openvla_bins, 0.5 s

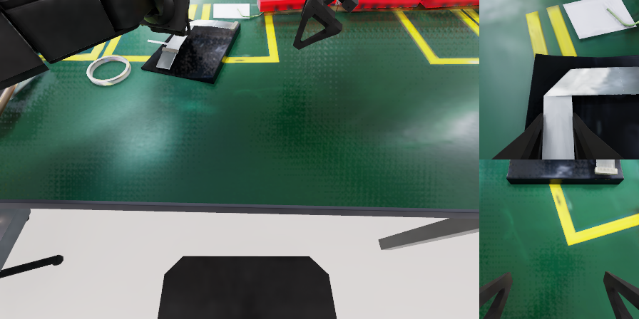R 121 -251 401, -42 33 84, 27 -84 47, 100. L -140 -315 513, 18 -16 97, 96 24 -14, 31. Base. Camera 321, 0 -50 -87

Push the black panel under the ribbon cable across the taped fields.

130 134 131 124 128 127 255 128 131 134 127 127 126 113 128 128 128
